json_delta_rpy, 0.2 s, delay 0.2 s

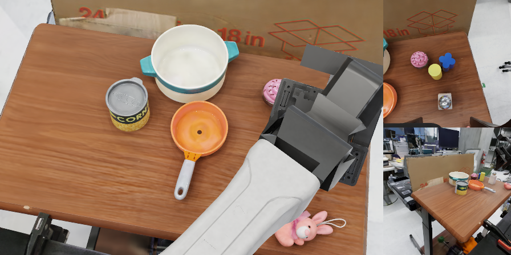R 501 -212 116, 61 -6 -79, -9 -100 1, 73. Camera 158 -144 798, 44 12 -89, 27 -96 0

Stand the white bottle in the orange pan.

{"arm": {"position": {"x": -0.3, "y": -0.1, "z": 0.2}, "rotation": {"roll": -0.3, "pitch": 0.1, "yaw": 0.0}}}
